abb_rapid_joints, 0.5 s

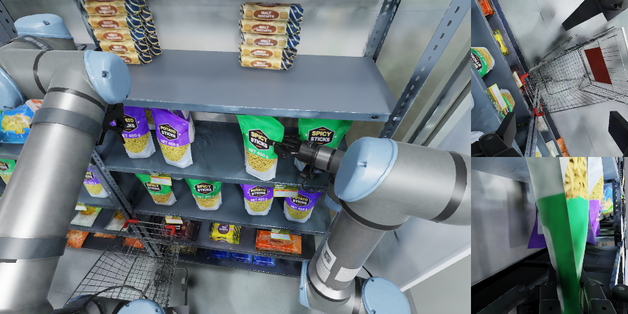R joints 66 -80 139 -217 -16 -196, 505 -100 216, 62 78 -10, -78 63 8, 20. L joints 79 -106 83 -64 -89 113, 355 378 355, -4 2 -100, -82 56 5, 88. Camera -115 59 801, 69 -3 -73, -8 -100 -3
T_ROB_R: MoveAbsJ [66.4,-80.3,138.6,-216.8,-16.4,-196.5], vmax, fine, tool0;
T_ROB_R: g_MoveTo 19.7;
T_ROB_L: MoveAbsJ [79.1,-105.8,82.5,-64.3,-89.3,112.5], vmax, fine, tool0;
T_ROB_L: g_MoveTo 87.6;

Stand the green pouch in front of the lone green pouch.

T_ROB_R: MoveAbsJ [65.7,-76.8,136.4,-217.0,-15.7,-197.7], vmax, fine, tool0;
T_ROB_R: g_MoveTo 0.4;
